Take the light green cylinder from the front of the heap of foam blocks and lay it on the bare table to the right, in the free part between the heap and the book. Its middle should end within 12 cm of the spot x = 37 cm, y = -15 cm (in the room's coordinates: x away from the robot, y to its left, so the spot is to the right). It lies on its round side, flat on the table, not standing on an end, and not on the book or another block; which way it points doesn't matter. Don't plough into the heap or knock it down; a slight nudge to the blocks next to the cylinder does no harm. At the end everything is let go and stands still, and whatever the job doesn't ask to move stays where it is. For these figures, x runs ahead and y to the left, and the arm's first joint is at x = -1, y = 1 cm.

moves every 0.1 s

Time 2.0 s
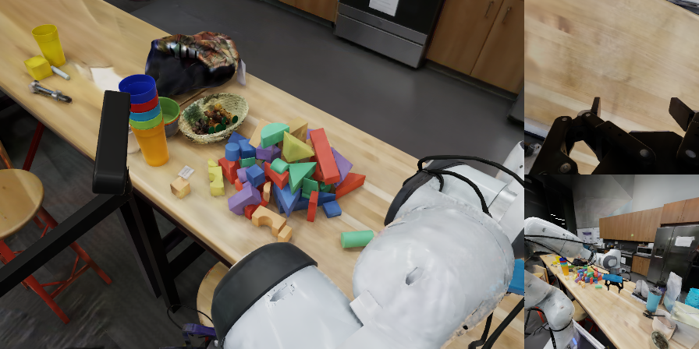C547 R598691345499599487406504533088e511589279

R494500508502507501470
R488499517503514503470
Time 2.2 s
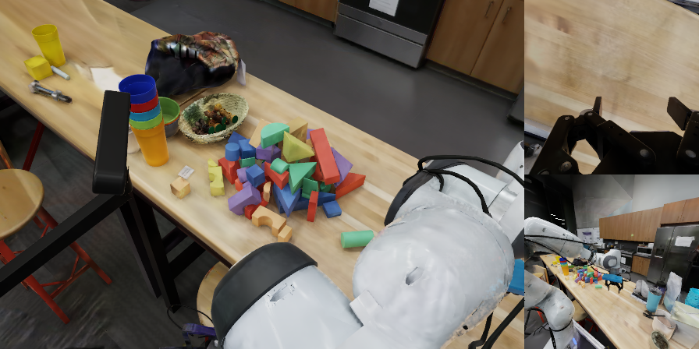C547 R598691345499599487406504534085e511589279

R480499528504521504474
R475498535504524505484
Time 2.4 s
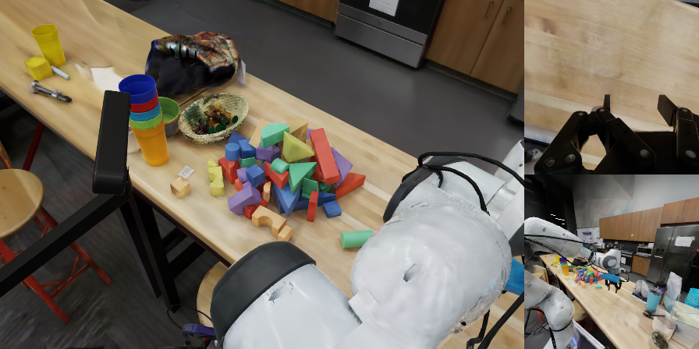C547 R595691349495599491411500545061e511589279

R473497539504525505494
R472496541504525505500
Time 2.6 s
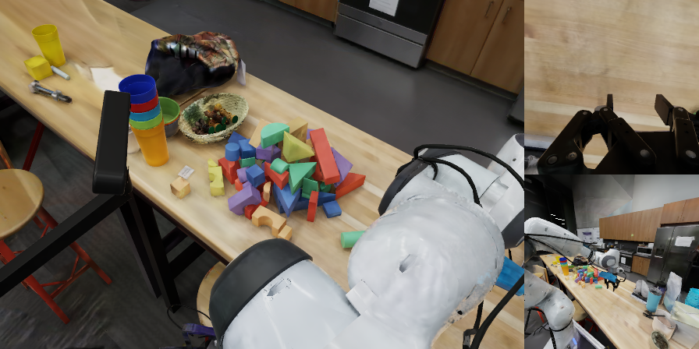C547 R590691354492599494417497555058e511589280

R473497541504526505500
R473497541505526505500
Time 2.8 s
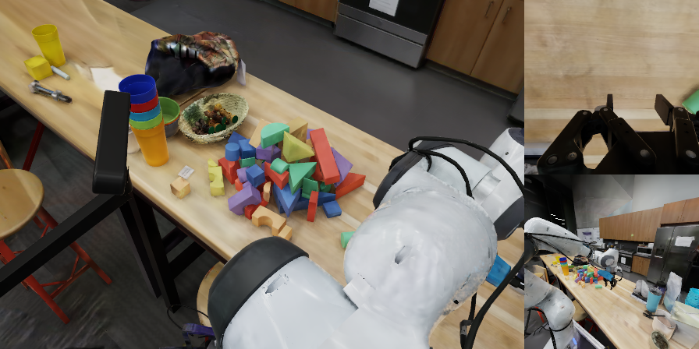C547 R586691360489599497424493565058e511589281

R474498541505526505500
R474499541505526505500
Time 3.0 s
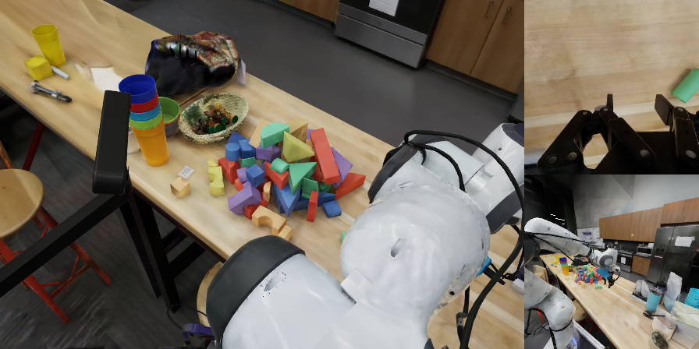C547 R583690364487599501431491572058e511589282

R473501541505526505500
R472503541504526505500
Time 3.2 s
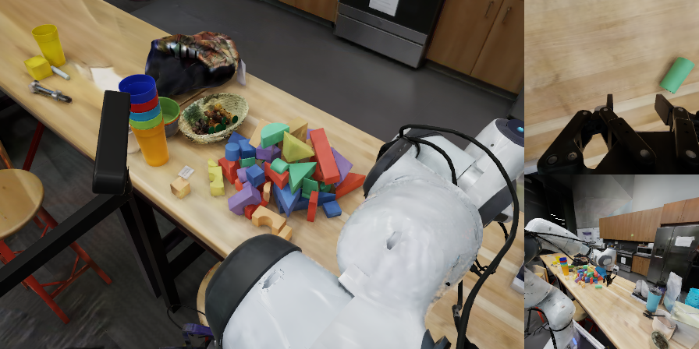C547 R578690372485599506443486581058e511589283

R472506538504525505500
R474508533504523504500
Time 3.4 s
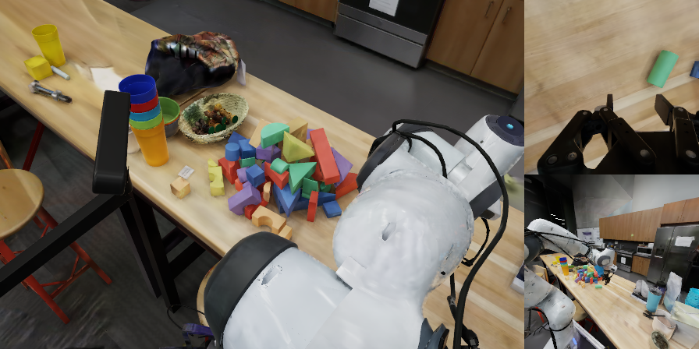C547 R575690378483598510454483587058e511588284

R478508527503519504500
R482509521503518503500
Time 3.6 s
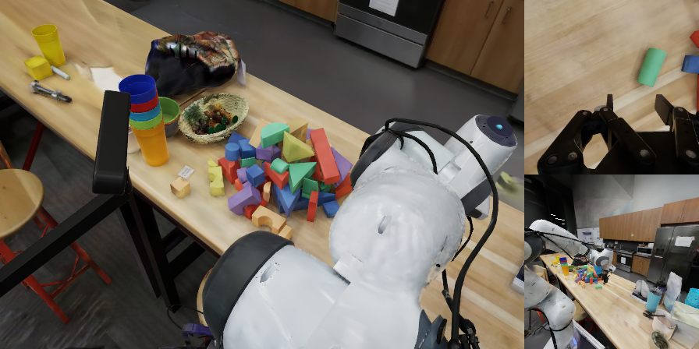C547 R572691382483598513462481590058e511588284

R485508518503516503500
R487508515503514503500
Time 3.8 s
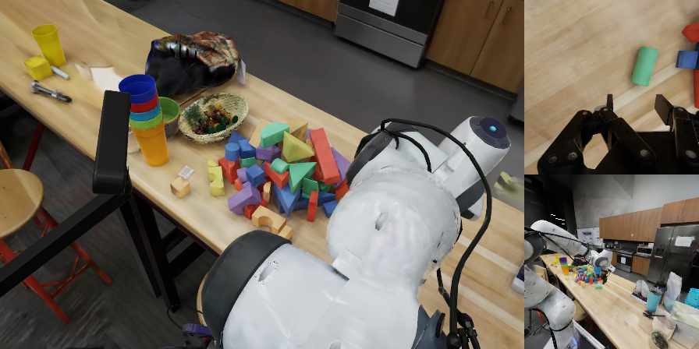C547 R570692384483597516468479593058e511588285

R488508512502512503500
R489507510502511503500
